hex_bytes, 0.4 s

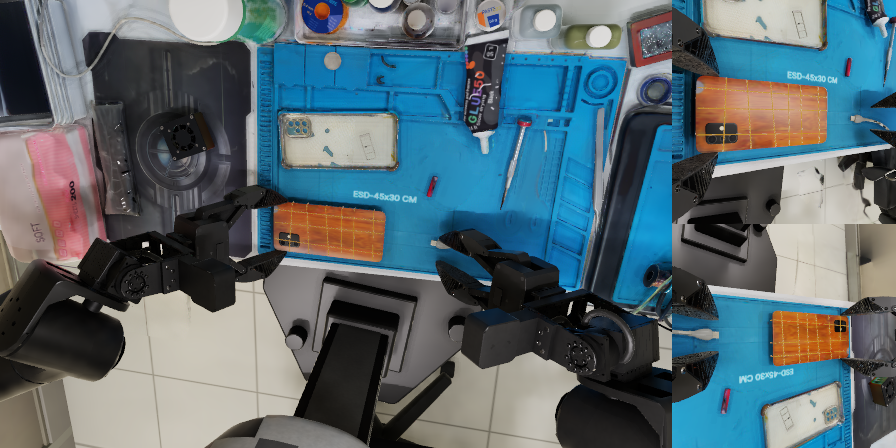R 15 690 -266, -64 77 4, 6 0 100, 31. L -216 710 -250, 57 82 -4, -5 -1 -100, 74. Camera 733, -18 93 -32, 98 19 0

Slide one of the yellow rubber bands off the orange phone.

8588277ED8167FB8010C07E67F77AD800800800A54
